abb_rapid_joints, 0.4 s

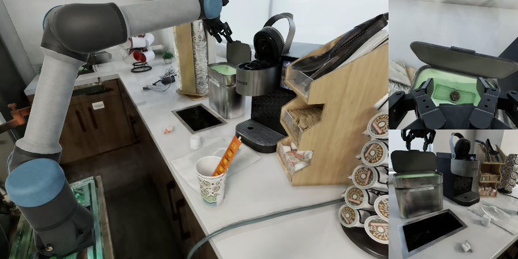R joints -163 -57 53 -121 -96 8, 775 352 343, 56 7 -82, 12 -99 0, 66. Camera 211 -548 497, 33 80 -50, 90 -43 -9
MoveAbsJ [-163.0,-57.0,53.4,-120.9,-95.5,8.3], vmax, fine, tool0;
g_MoveTo 66.5;

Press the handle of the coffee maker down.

MoveAbsJ [-164.4,-57.2,52.4,-120.5,-95.0,7.4], vmax, fine, tool0;
g_MoveTo 66.7;
